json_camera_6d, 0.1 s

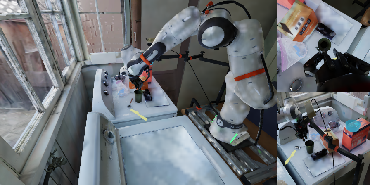R -5 -36 972, 20 68 70, 67 43 -61, 33. Camera 665, 0 -83 -55
{"arm": {"position": [-0.005, -0.036, 0.972], "rotation": [0.717, -0.592, 0.367, 0.666, 0.428, -0.611], "gripper": 0.033}}

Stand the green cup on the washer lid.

{"arm": {"position": [-0.015, -0.043, 0.981], "rotation": [0.712, -0.580, 0.397, 0.673, 0.399, -0.623], "gripper": 0.070}}
